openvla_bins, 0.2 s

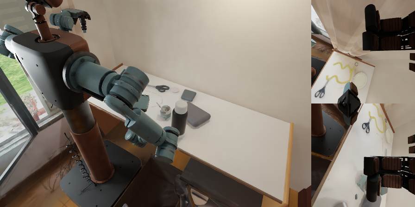R -131 11 1134, -15 52 84, -55 67 -51, 144, tips -79 -43 124, -125 -203 92, -100 -217 86, -14 -81 61, 5 -92 53. L -518 -545 1252, -3 76 65, -25 -64 73, 147, tips -81 47 121, -118 210 87, -92 222 82, -12 82 61, 8 92 53. Camera 928, 0 -75 -67

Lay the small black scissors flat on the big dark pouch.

115 128 146 114 126 113 254 128 128 128 128 128 128 128 128 128 128 128 128 128 128 128 128 128 128 128 128 128 254 128 128 128 128 128 128 128 128 128 128 128 128 128 128 128
